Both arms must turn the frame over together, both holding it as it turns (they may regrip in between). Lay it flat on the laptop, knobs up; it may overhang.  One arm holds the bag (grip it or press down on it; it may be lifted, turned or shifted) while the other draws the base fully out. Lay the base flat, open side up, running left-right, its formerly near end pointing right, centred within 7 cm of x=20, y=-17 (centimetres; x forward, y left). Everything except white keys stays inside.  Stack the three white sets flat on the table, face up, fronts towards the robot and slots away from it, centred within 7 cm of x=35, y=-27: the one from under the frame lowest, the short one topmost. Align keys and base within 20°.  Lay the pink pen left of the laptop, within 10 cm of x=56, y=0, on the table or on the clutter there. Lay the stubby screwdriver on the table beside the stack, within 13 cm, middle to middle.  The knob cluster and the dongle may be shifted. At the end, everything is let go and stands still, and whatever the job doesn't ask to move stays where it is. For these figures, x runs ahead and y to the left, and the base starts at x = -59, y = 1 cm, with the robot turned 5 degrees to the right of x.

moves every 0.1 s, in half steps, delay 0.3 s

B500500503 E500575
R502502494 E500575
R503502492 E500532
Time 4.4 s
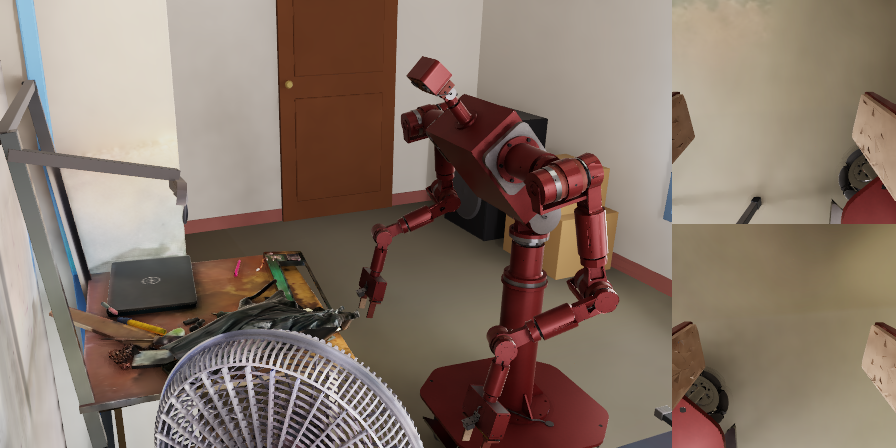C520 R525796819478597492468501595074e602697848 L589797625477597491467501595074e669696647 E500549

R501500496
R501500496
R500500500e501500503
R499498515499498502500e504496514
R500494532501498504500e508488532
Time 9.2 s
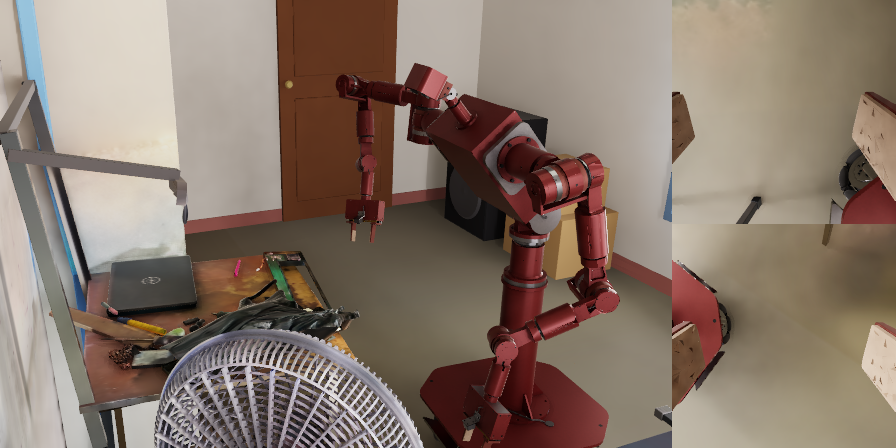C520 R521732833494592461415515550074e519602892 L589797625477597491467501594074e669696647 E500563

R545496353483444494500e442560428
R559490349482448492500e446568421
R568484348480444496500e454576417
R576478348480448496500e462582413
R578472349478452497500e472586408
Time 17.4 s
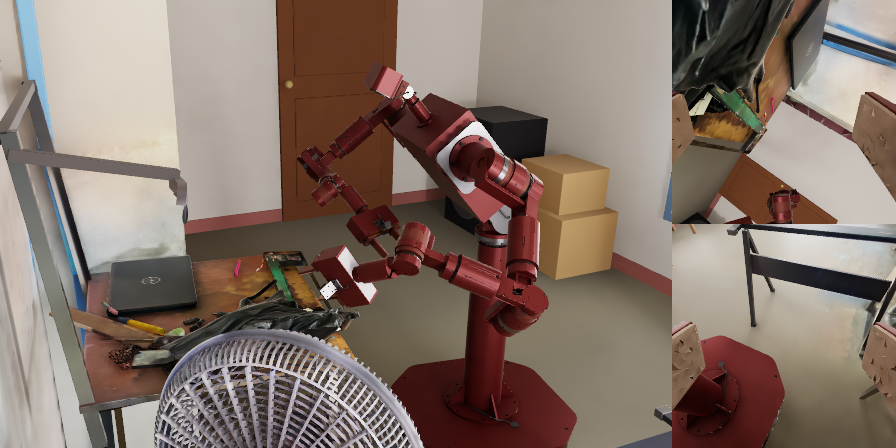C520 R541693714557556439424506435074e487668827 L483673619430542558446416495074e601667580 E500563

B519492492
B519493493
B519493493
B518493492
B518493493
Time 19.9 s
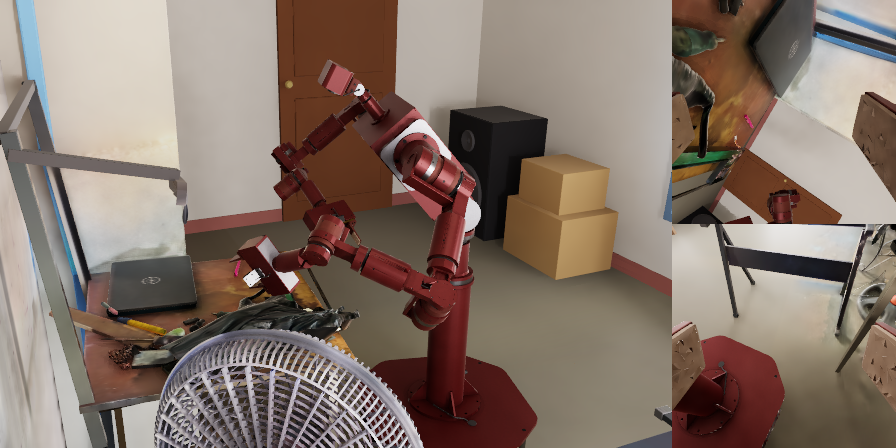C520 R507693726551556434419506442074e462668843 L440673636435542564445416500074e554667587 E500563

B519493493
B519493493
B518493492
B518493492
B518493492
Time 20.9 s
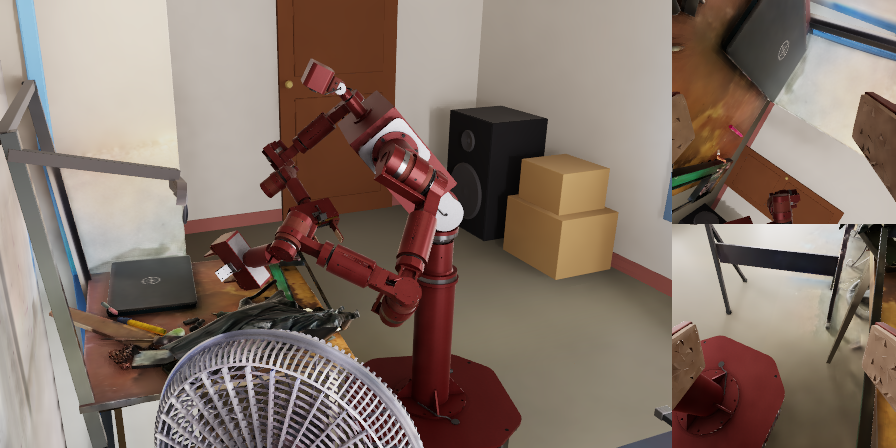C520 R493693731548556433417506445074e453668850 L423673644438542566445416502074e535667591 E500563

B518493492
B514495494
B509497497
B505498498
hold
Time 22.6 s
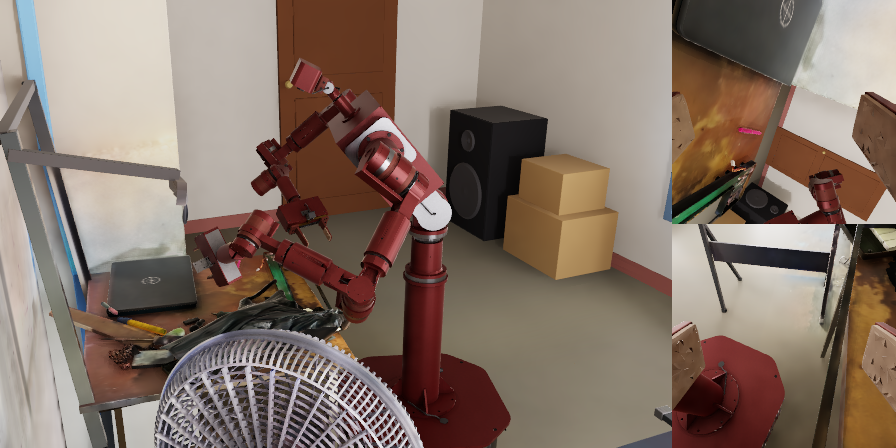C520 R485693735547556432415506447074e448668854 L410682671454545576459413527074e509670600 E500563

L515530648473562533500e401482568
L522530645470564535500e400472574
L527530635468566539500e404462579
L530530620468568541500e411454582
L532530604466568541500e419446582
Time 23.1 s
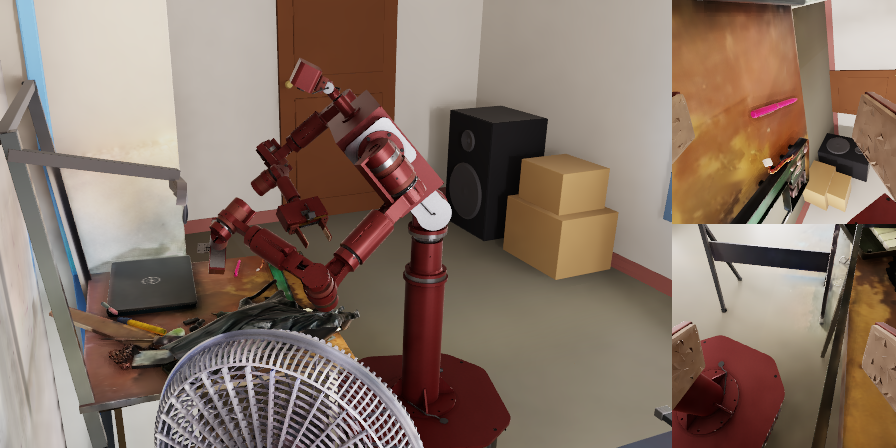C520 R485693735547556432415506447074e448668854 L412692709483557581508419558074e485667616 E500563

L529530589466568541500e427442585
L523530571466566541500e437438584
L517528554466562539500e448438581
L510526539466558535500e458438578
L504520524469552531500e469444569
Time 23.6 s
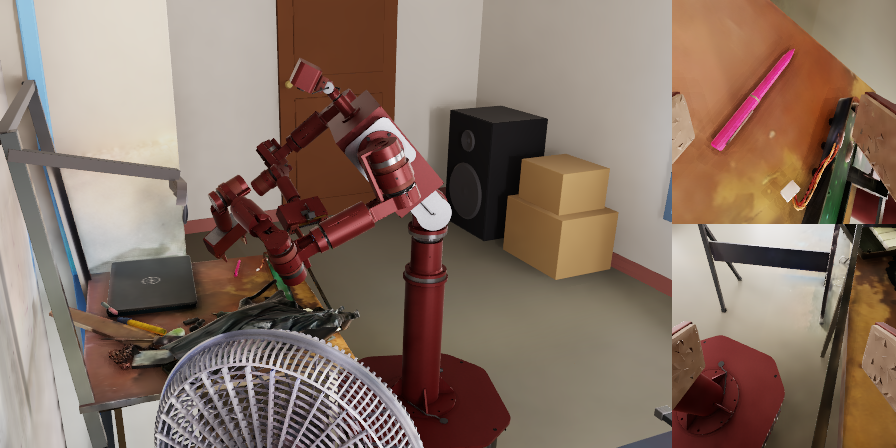C520 R485693735547556432415506447074e448668854 L420701737504578563571454552074e463655638 E500563

L498516516471546527500e476448562
L495512510476540524500e483456553
L494508503480532518500e490464541
L494504501485522513500e493474531
L496502500491512507500e496486518
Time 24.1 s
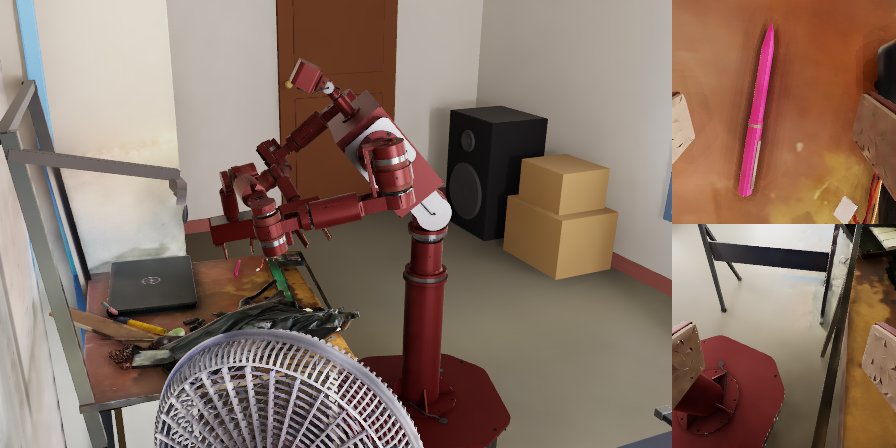C520 R484693735547556431415506447074e448668854 L422707745504593535598490516074e453641656 E500563

L498500500498504504500e499494506
hold
hold
hold
hold
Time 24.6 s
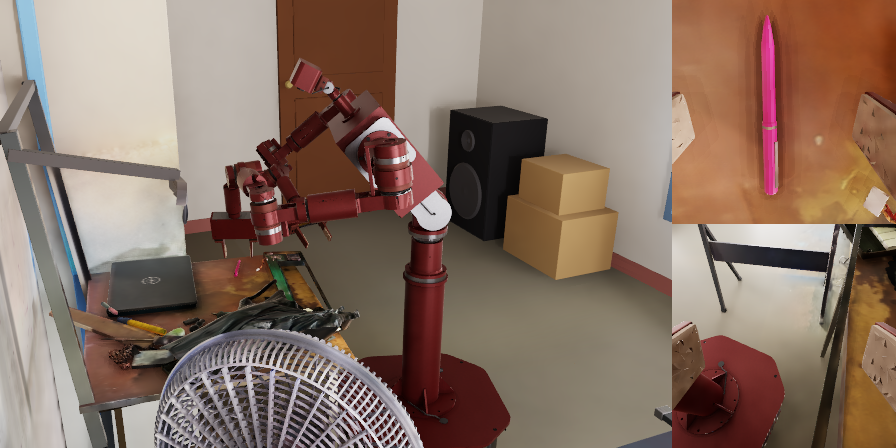C520 R484693735547556431415506447074e448668854 L421708746500596526600499502074e452636662 E500563

L498508500500500500460
L498516500500500500460
L498518500500500500478
L498516500500500500490
L498514498
L498512498
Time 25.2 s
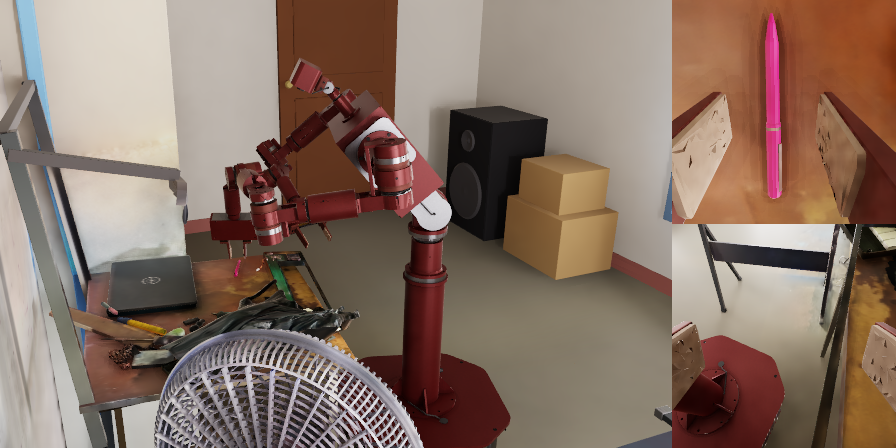C520 R484693735547556431415506447074e448668854 L420710746500597526600500503035e452636662 E500563

L498510500
L498508500
L500508500
L500510500
L500508500
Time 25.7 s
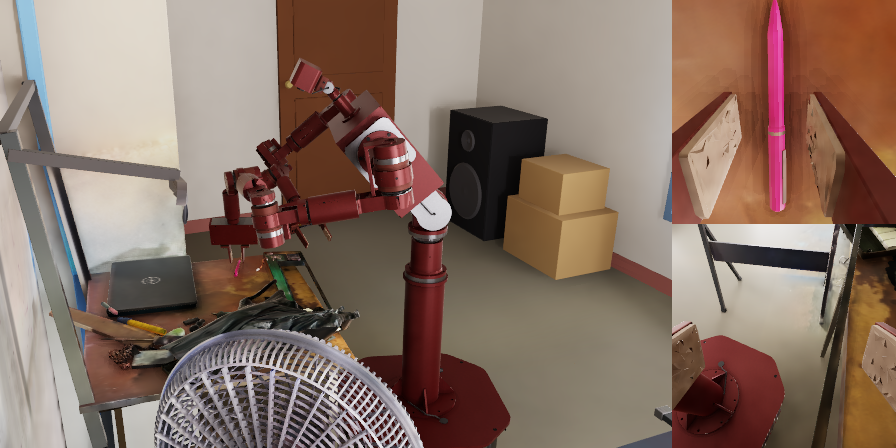C520 R484693735547556431415506447074e448668854 L420713745500597526600500503029e452638663 E500563

L500508500
L500506500
L500506500
L500506500
L500506500
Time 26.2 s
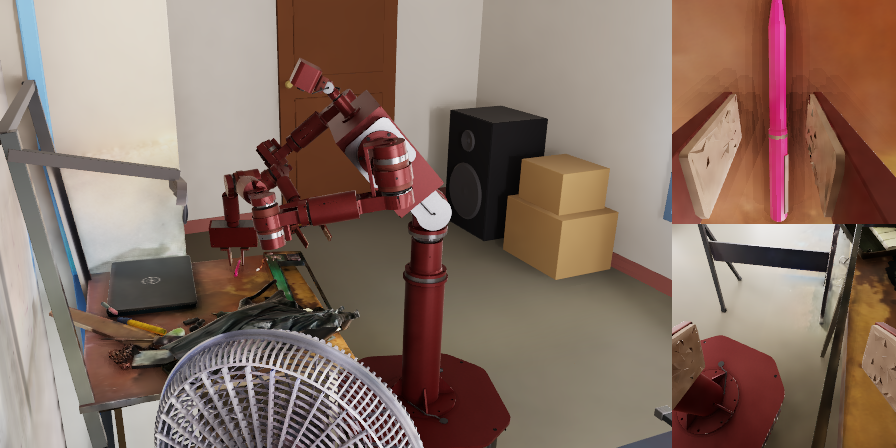C520 R484693735547556431415506447074e448668854 L420715745500597526600500503029e453639663 E500563

L500504500
L498504500
L498506500
L500506500
L502504500
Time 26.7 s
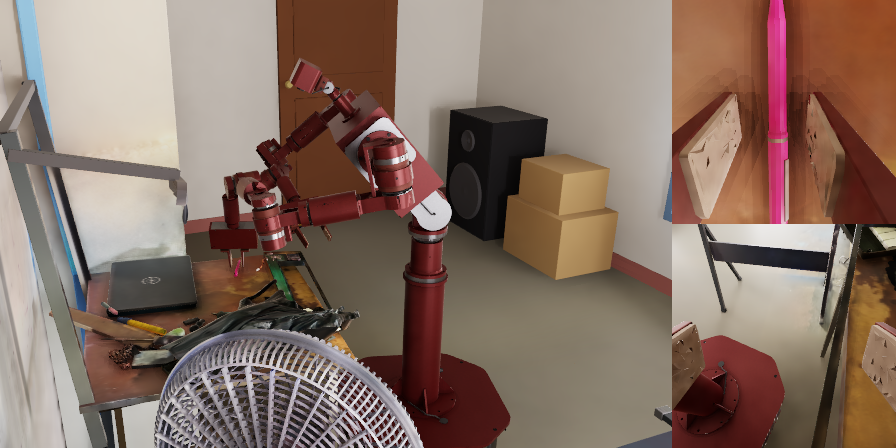C520 R484693735547556431415506447074e448668854 L420716745500597526600500503029e453640663 E500563

L500504500
L500506500
L500506500
Le498492502
Le498490502
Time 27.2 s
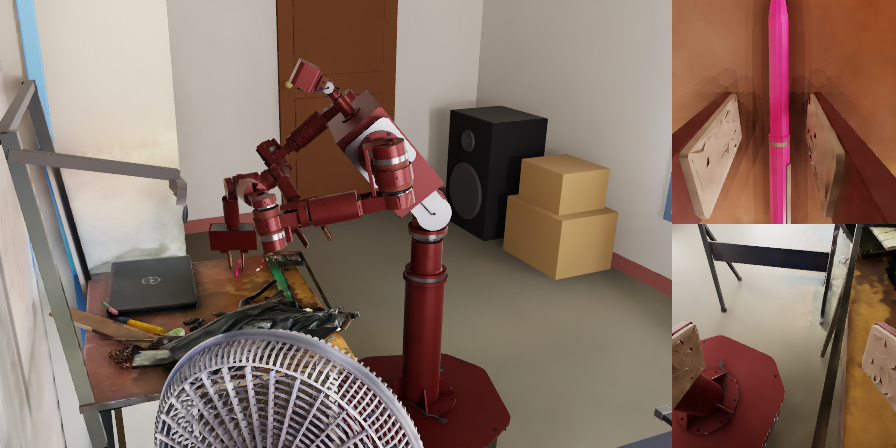C520 R484693735547556431415506447074e448668854 L419718745500597526600500503029e453640663 E500563

hold
hold
hold
L500500500500498500471
L500500500500498500471
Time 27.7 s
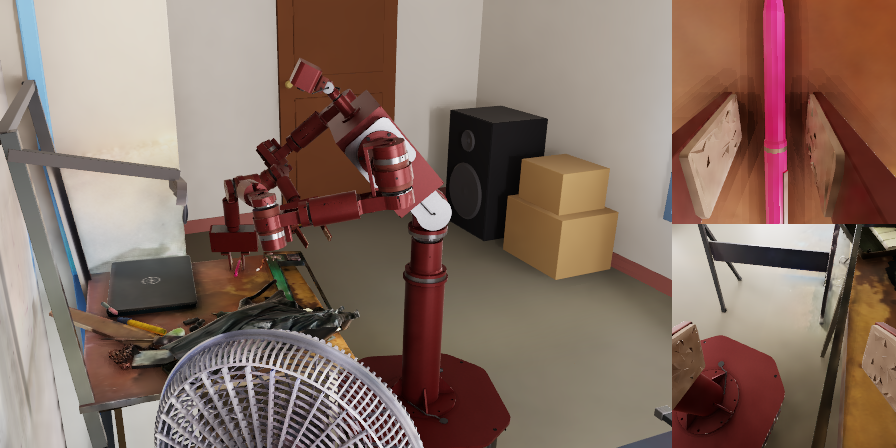C520 R485693735547556432415506447074e448668854 L420719745500597526600499503029e453640663 E500563

L500500500500500500490
L500500500498500500490
L500500500498500500490
hold
hold
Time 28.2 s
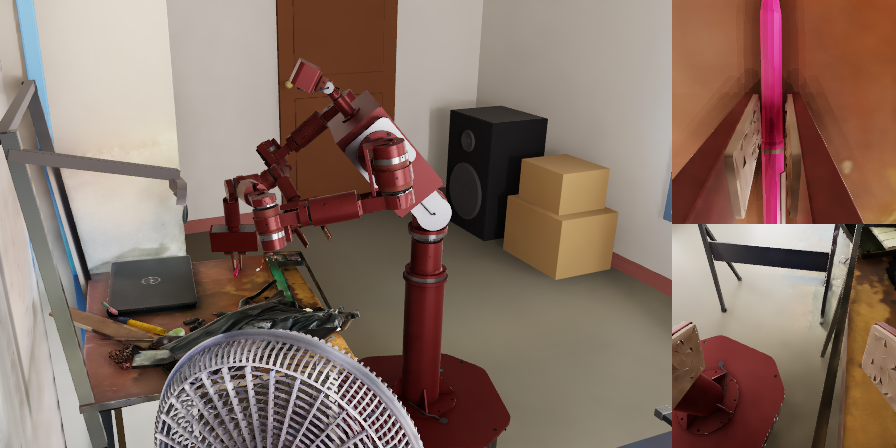C520 R485693735547556432415506447074e448668854 L420719745500597526600499503010e453640663 E500563

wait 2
L500488498
L500476500
L500482500
L500482500
L500476500
L500472500
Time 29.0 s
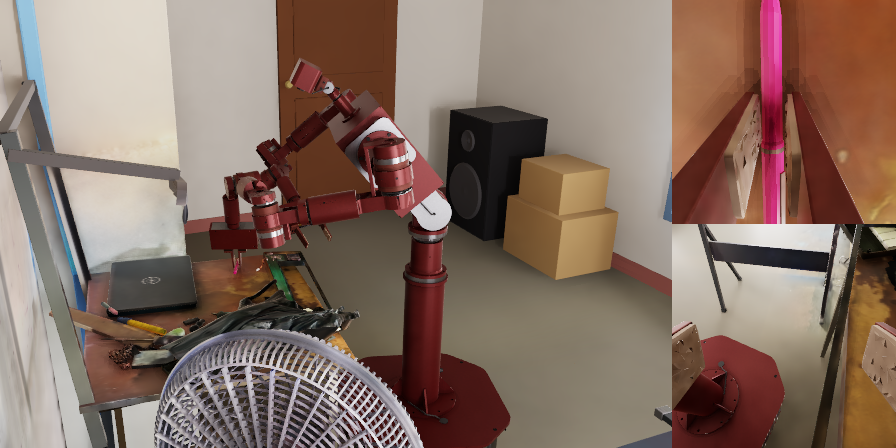C520 R485693735547556432415506447074e448668854 L420716745500597525600500502010e452638664 E500563

L500484500
L500496502
hold
hold
hold
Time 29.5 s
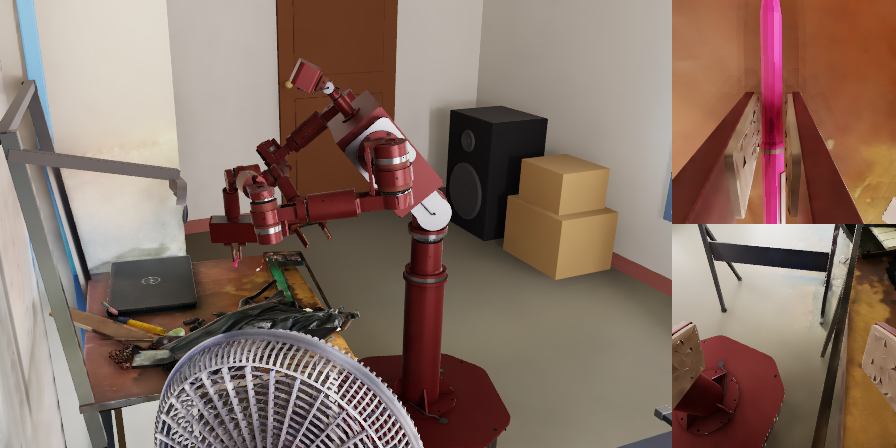C520 R484693735547556432415506447074e448668854 L420711745500597525600500502010e452635663 E500563

L496498496500496500490e501502494
L485496486500488500490e501504490
L469496473500478500490e502508482
L456496459500466500490e502512476
L445494444500456500490e505516470
L436494431500448500490e507520467
L432496417498440498490e508522463
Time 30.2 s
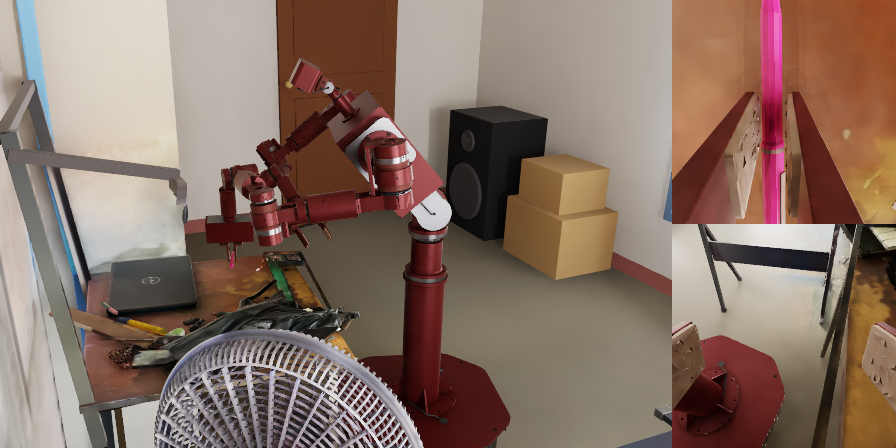C520 R484693735547556432415506447074e448668854 L415710741496597525599500515010e452636661 E500563

L431498401498436498490e510524459
L433498389500432500490e513524453
L438500377500428500490e515526451
L445502370500426500490e516526455
L453504367500426500490e518524458
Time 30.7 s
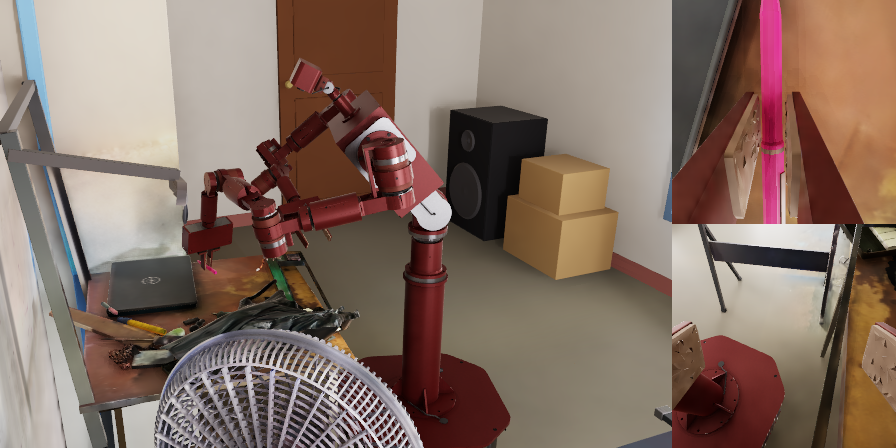C520 R484693735547556431415506447074e448668854 L398708720485597519577499564010e454641651 E500563

L461506366498430500490e518522460
L471506370498436500490e518520464
L482506382500440500490e517518466
L490506395500448502490e517516470
L495506411498458502490e514514475
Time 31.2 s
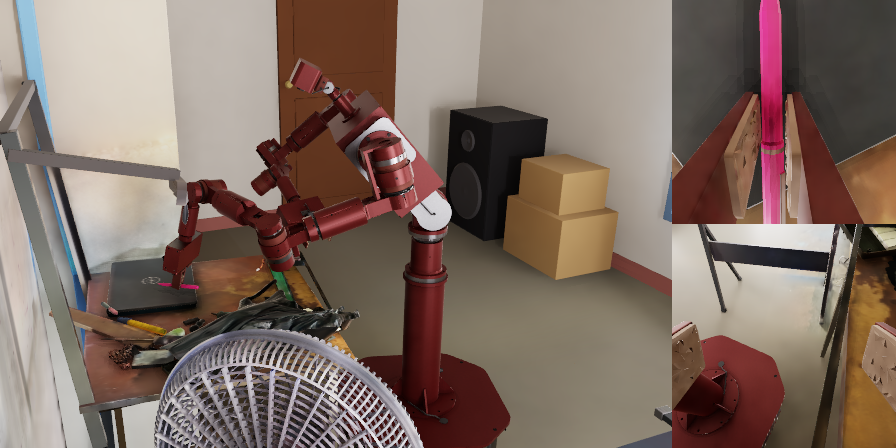C520 R484693735547556431415506447074e448668854 L385709686476597505518499598010e459648640 E500563

L498506436498470500490e510508485
L500504462500482500490e505504490
L499500486500492500490e502502496
hold
hold
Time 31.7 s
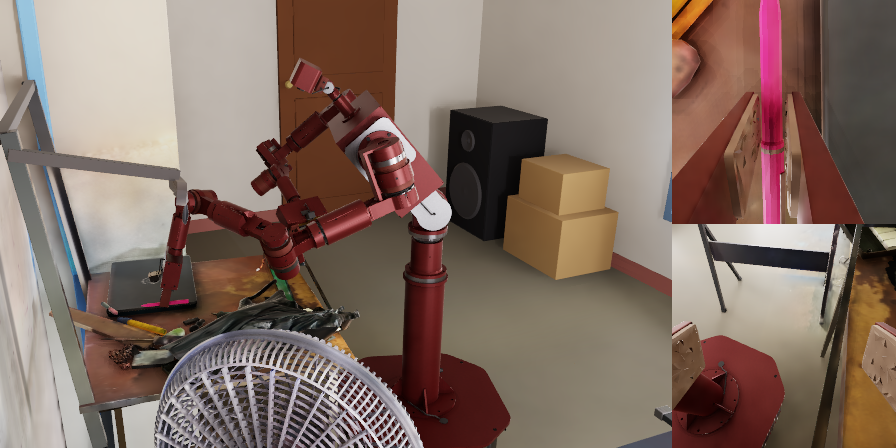C520 R485693735547556431415506447074e448668854 L382710663475597495479500598010e462651633 E500563

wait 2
L500506500
L500512500
L500514500
L500512500
L500510500
L500510500
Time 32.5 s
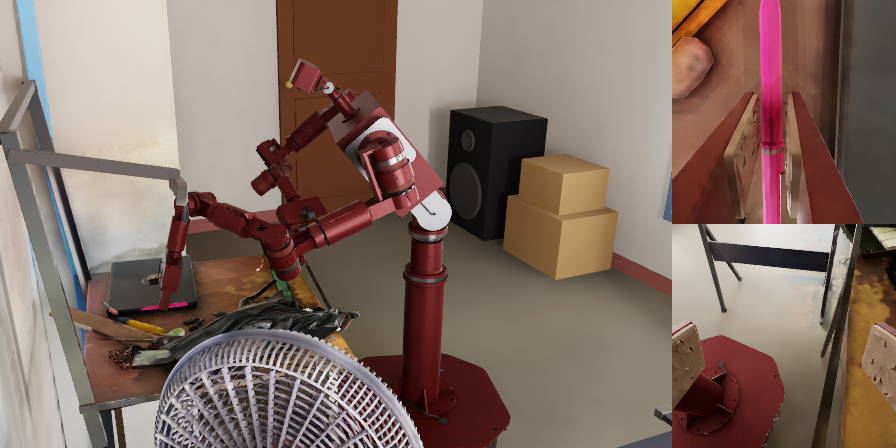C520 R485693735547556431415506447074e448668854 L382711661475597494476500597010e463652633 E500563

L500510500
L500508500
L500506500
L500506500
L500506500
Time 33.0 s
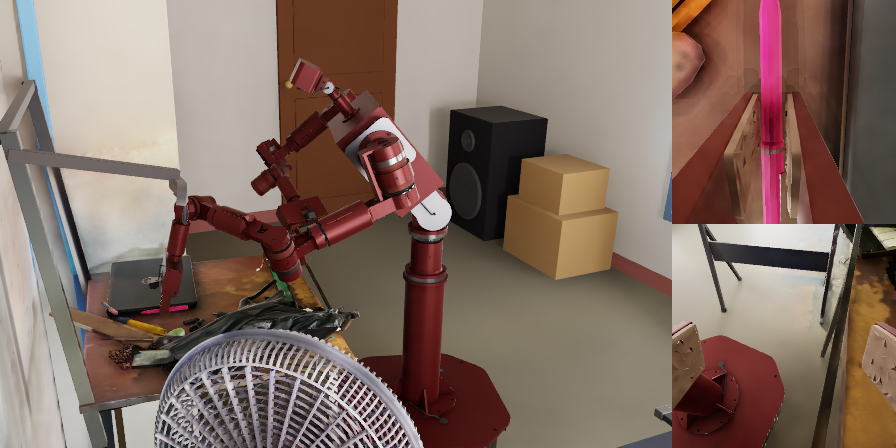C520 R485693735547556431415506447074e448668854 L382714661475597494476500597010e463653633 E500563

L500506502
L502506502
L500504500
L500504500
L500504500
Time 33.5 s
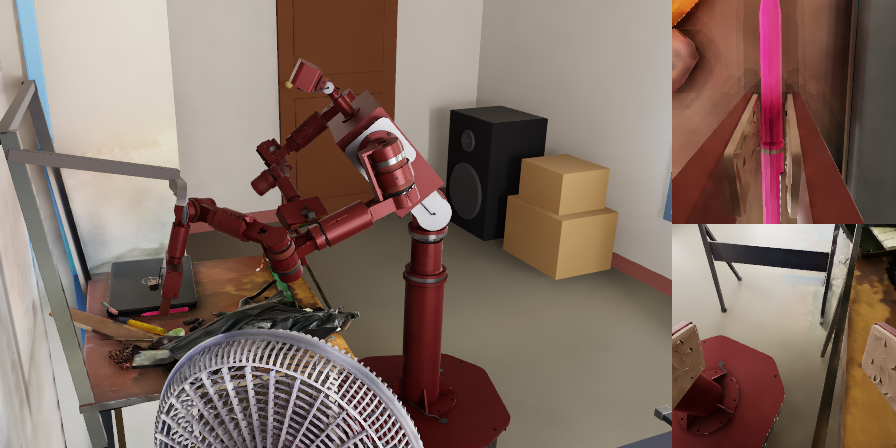C520 R485693735547556431415506447074e448668854 L382715661475597494476500597010e463653633 E500563

L500506500
L500506500
L500506500
L500504500
L500504500
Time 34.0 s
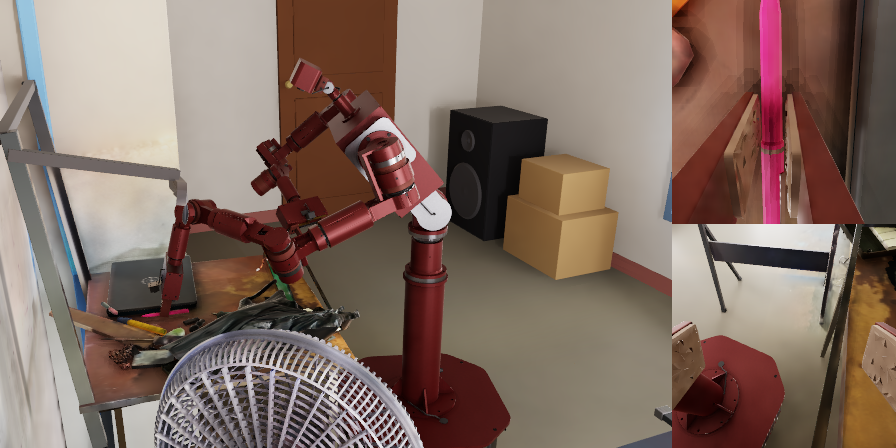C520 R485693735547556431415506447074e448668854 L382716661475597494475500597010e464654633 E500563

hold
hold
hold
hold
L500498500500500500514
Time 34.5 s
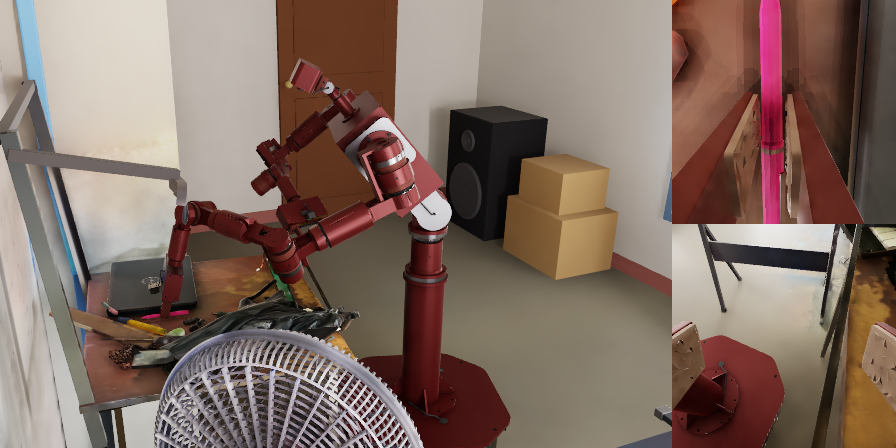C520 R485693735547556431415506447074e448668854 L382717661475597494475500597010e464654634 E500563

L500498500500500500510
L500488500
L500478500
L502474500
L500470500
L500470500
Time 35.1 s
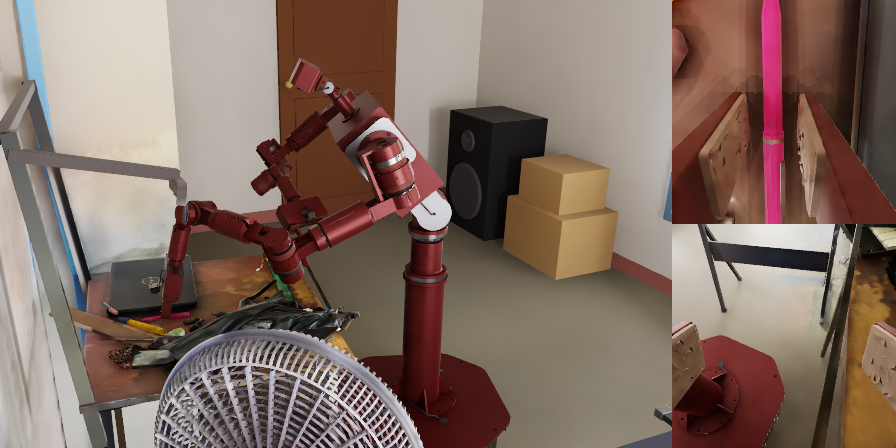C520 R485693735547556431415506447074e448668854 L383717661476597494476500597021e464654633 E500563

L500472500
L498484500
L498496500
hold
hold
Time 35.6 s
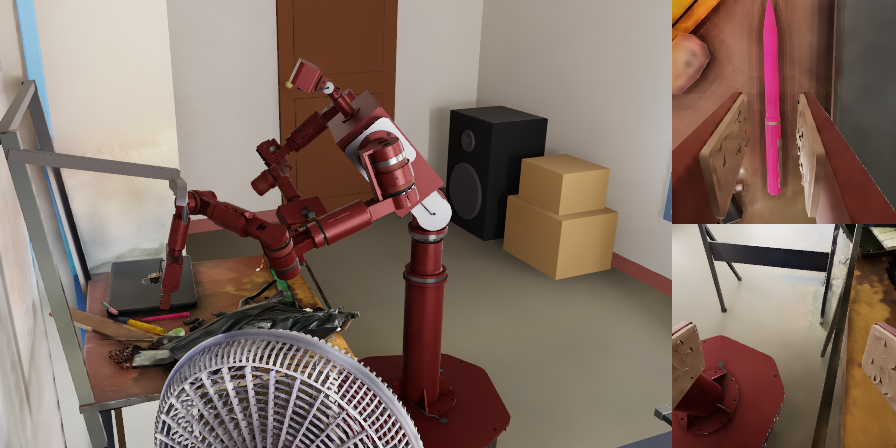C520 R485693735547556431415506447074e448668854 L383710662476597494477500597021e462651633 E500563

hold
L506498501500506500500e503500492
L524496502500522498500e511500475
L546492503499540494500e520500458
L568492503499554492500e528498442
L586492502499564492500e537496431
L602494500497568492500e543496430
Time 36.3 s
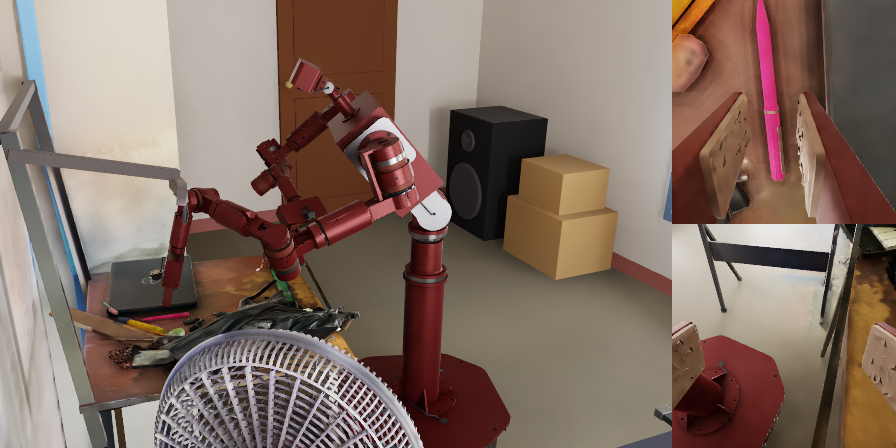C520 R484693735547556431415506447074e448668855 L385708663476597497488500599021e464651629 E500563

L611496497497566492500e545494434
L607498496497560490500e542492442
L587498494499546492500e534492457
L555500495500528496500e523496472
L522500498500510498500e509498489
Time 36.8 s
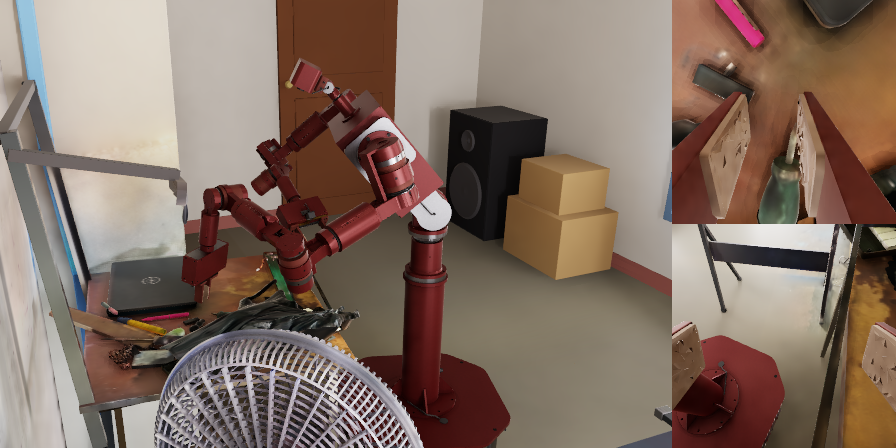C520 R484693735547556431415506447074e448668855 L411706664485599507547501588021e473650613 E500563

L504500500
hold
hold
hold
L500508496500500500520
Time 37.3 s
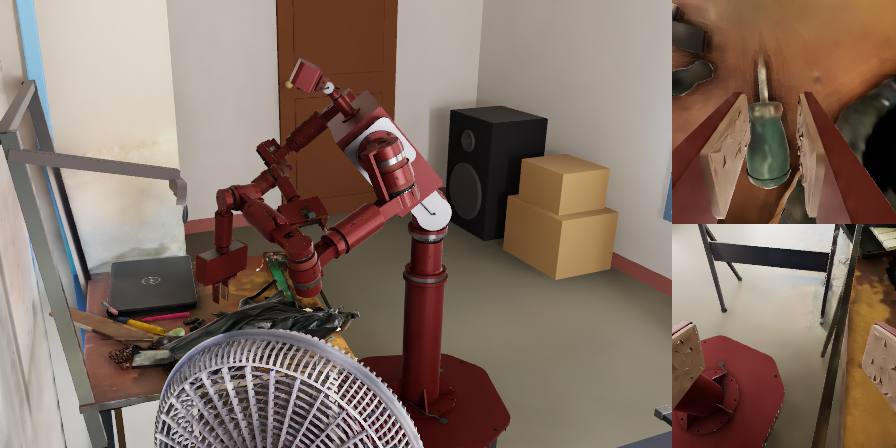C520 R485693735547556432415506447074e448668854 L420706663489599509562500578021e478649607 E500563

L501514492500498500520
L503516492500496500505
L503516494
L501514494
L501512494500498500500
L502508496
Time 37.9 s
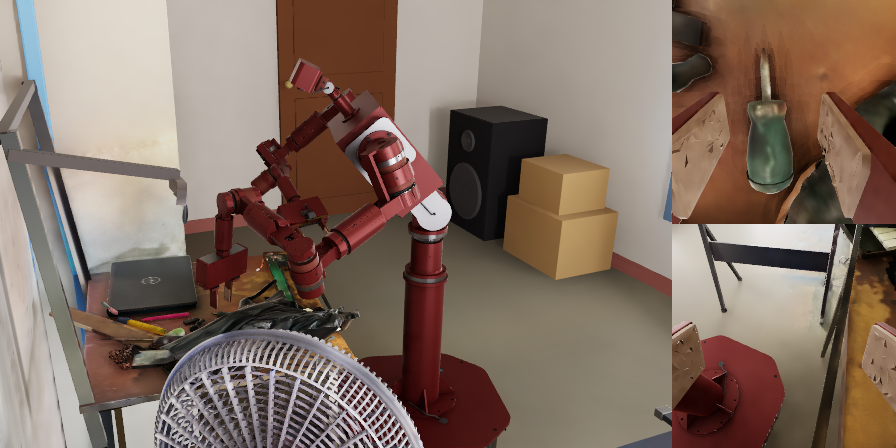C520 R485693735547556432415506447074e448668854 L421708662489599509561500579040e479650607 E500563

L500508498
L500510498
L500510498
L500508498
L500506500
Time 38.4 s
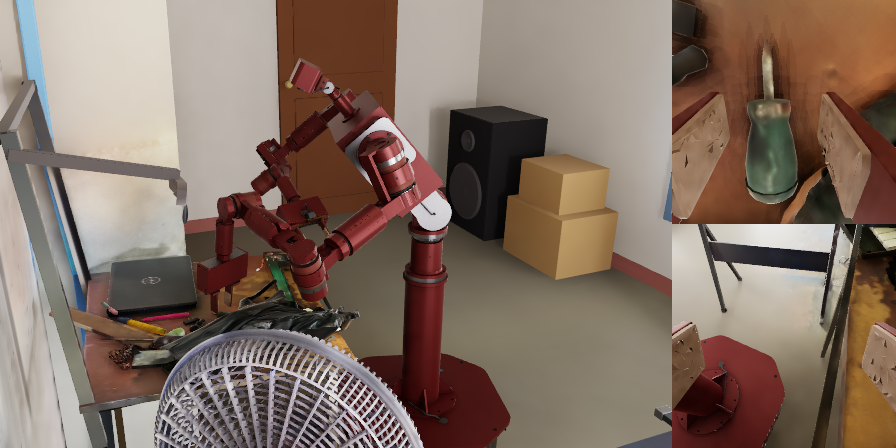C520 R485693735547556432415506447074e448668854 L421711661489599509560500580040e480651606 E500563

L500508500
L500508498
L500506500
L500504500
L500504500500498500500
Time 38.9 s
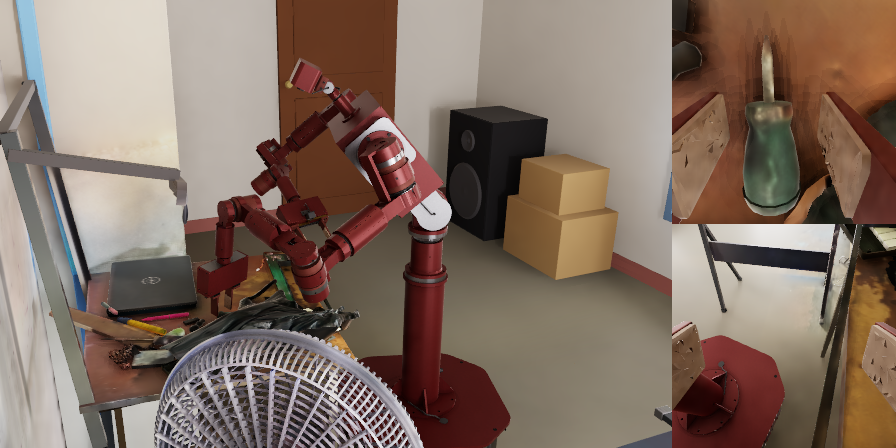C520 R485693735547556432415506447074e448668854 L421713661489599509560500580040e481652606 E500563

L500504498
L500506498
L500506500
L500506500
L500506500
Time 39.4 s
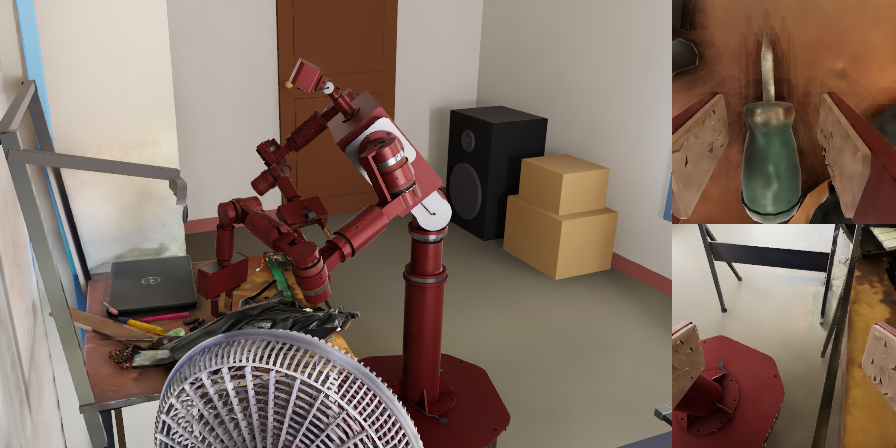C520 R485693735547556432415506447074e448668854 L421714660489599509560500580040e481652606 E500563

L500504500
L500504500
hold
hold
hold
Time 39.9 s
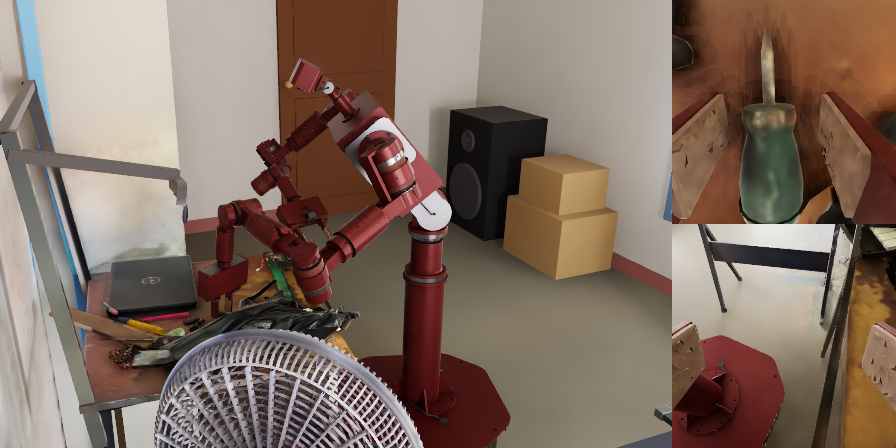C520 R485693735547556432415506447074e448668854 L421716660489599509560500580040e482653606 E500563

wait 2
L500502500500500500474
L500500500500500500474
L500500500500500500488
L500500500500500500488
L500500500500500500488
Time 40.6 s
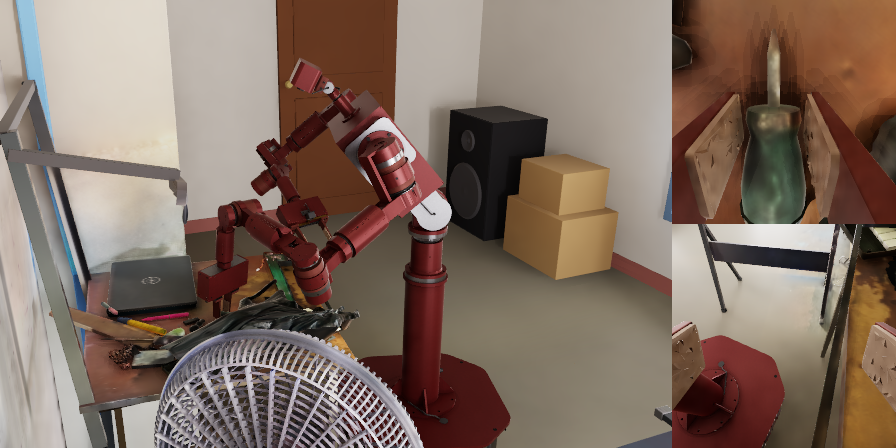C520 R485693735547556432415506447074e448668854 L421716660489599509560500580027e482653606 E500563

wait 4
L500488500
L500476500
L500484500
L500484500
L500476500
L498472500
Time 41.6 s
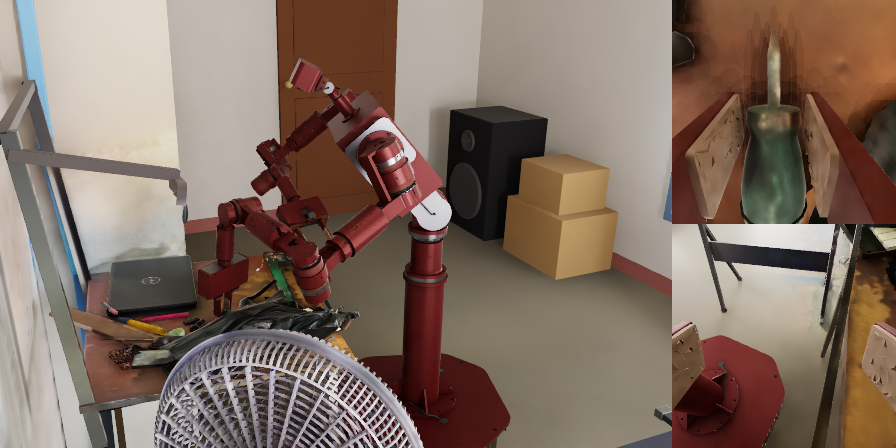C520 R485693735547556432415506447074e448668854 L422714660490599508560500580027e481652606 E500563

L500484500
L500496500
hold
hold
L495500506500496500490e493502507
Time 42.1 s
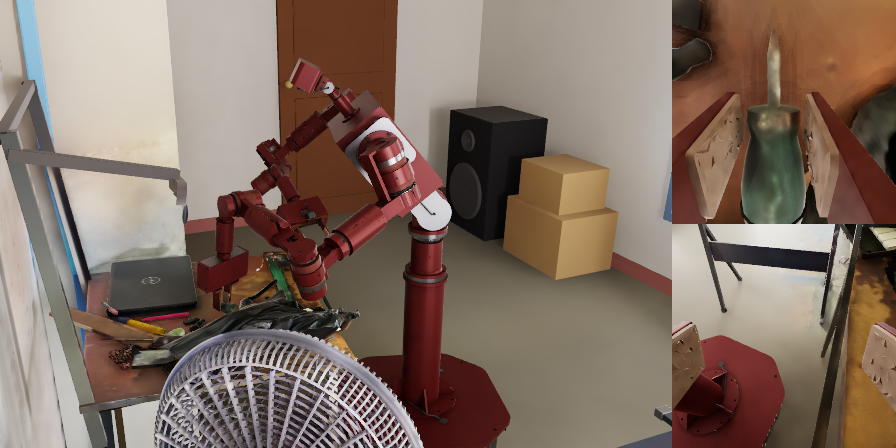C520 R485693735547556432415506447074e448668854 L422710660489599508560500580027e480650606 E500563

L482500520498488502490e482512524
L464500541498480504490e467524551
L456500562500470504490e456534574
L454500580500462504490e454540594
L458500596502458504490e455542612
L467502605502454502490e461542625
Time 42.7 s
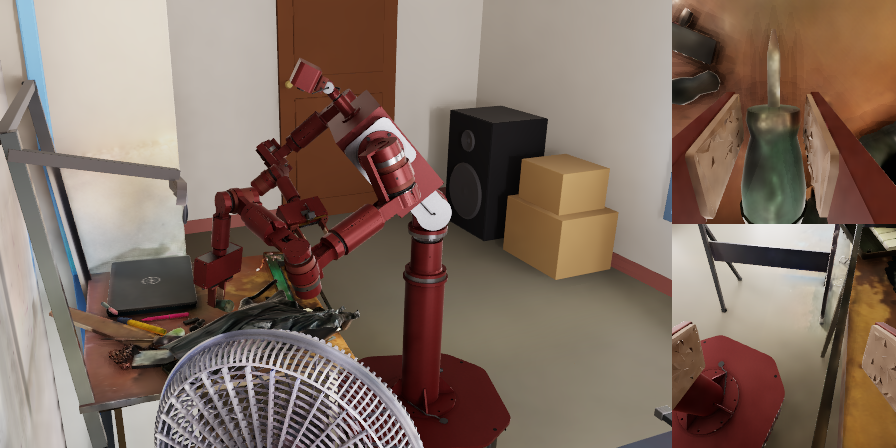C520 R485693735547556432415506447074e448668854 L416709665486599506549502587027e476653614 E500563

L481504609502450498490e471538630
L497504608504452496490e483532629
L508504599502458496490e494528618
L516504584500464496490e502520603
L518502564500472496490e504512577
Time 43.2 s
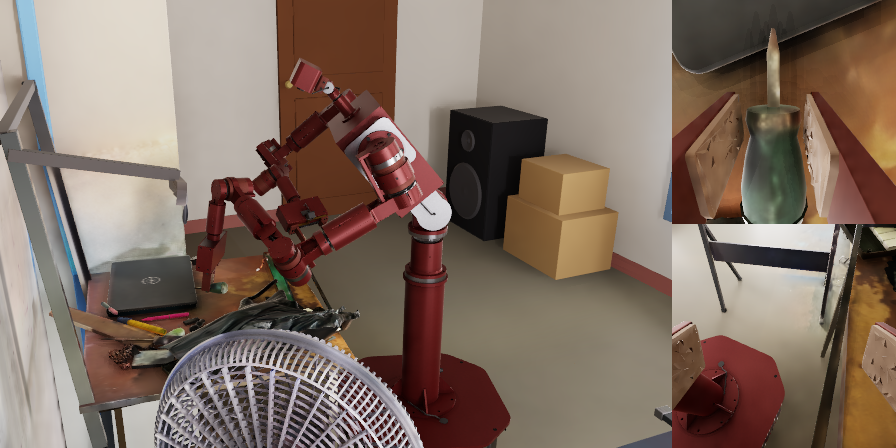C520 R484693735547556432415506447074e448668854 L407709690483599500506501600027e466663643 E500563

L512502537500484498490e504508543
L505502515e502504516
hold
hold
hold
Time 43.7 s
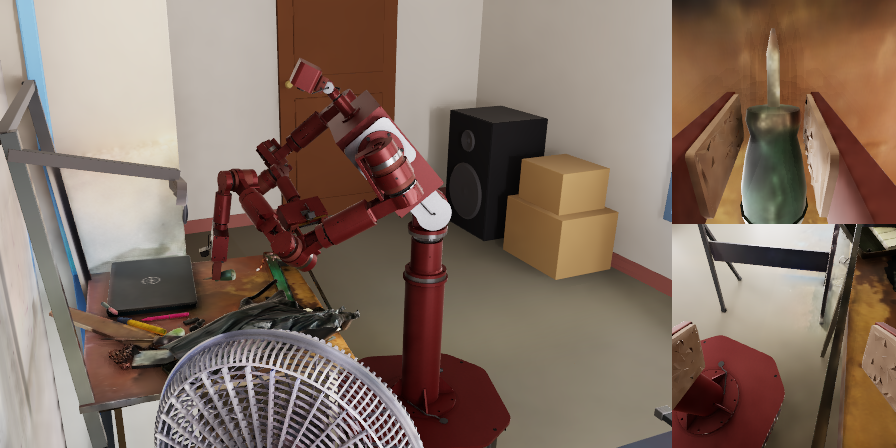C520 R484693735547556431415506447074e448668854 L410709708486599497481500598027e466667664 E500563

hold
L500504500
L500510500
L500510500
L500510500
L500508500e497496486
L502508500e496494483
